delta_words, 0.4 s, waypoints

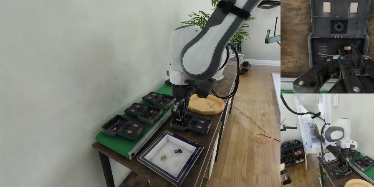R 135 366 508, 0 100 -1, -57 -1 -82, 20. Camera 390, -3 42 91, 100 7 0

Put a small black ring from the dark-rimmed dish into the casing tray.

R left 4 up 37 near 11 ccw 4
